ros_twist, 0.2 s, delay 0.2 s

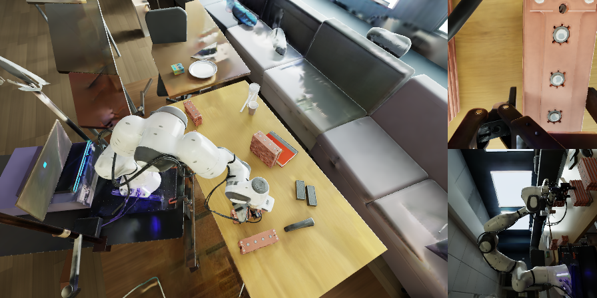R 554 -199 99, 0 0 -100, -25 97 0, 73. Camera 379 -481 1173, 6 53 -84, 100 -10 1

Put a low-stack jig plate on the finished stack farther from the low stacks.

twist: {linear: {x: -0.017, y: 0.047, z: 0.085}, angular: {x: 0.00, y: 0.00, z: 0.00}}
gripper: {position: 0.089}
